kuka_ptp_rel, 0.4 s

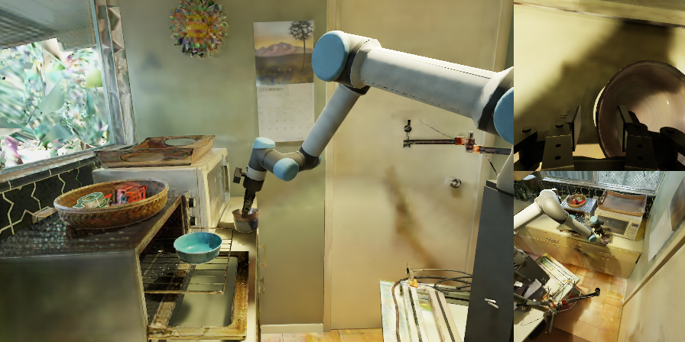R joints -223 -20 73 -161 -83 -50, 704 -427 99, 31 -12 -94, 12 -98 17, 31. Camera 512 642 496, 13 -97 -21, -99 -12 -4

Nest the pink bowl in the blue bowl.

PTP_REL {A1 -0.08, A2 -0.02, A3 -0.12, A4 0.30, A5 0.22, A6 -0.14}
GRIP(0.0)
